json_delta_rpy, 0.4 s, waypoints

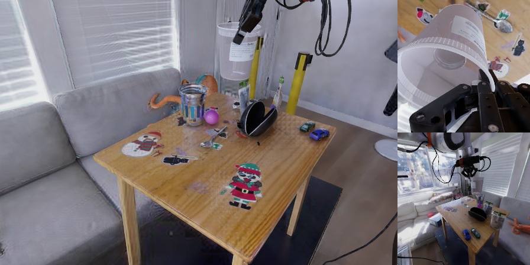R 629 -35 300, 40 8 -91, -51 85 -15, 5. Camera 328 593 433, 48 -71 -52, -83 -56 1

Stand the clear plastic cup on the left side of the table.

{"arm": {"position": {"x": -66.9, "y": 85.4, "z": -25.1}, "rotation": {"roll": 1.4, "pitch": -1.0, "yaw": 12.0}, "grip": 0.00}}
